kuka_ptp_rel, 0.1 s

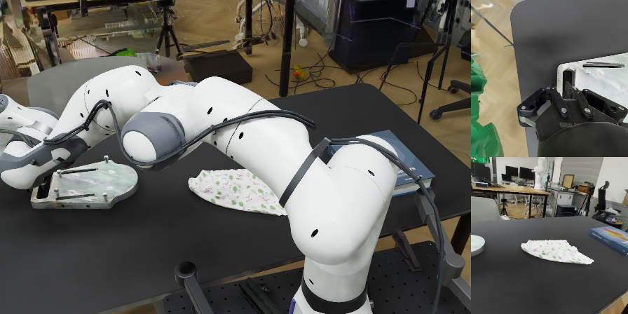R joints 45 71 6 -52 -28 134 -113, 595 590 30, 34 0 -94, -6 -100 -3, 30. Camera -506 307 896, 77 -19 -61, -24 -97 0

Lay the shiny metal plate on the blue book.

PTP_REL {A1 0.01, A2 0.40, A3 -0.03, A4 0.30, A5 -0.03, A6 0.12, A7 0.02}
GRIP(31.1)
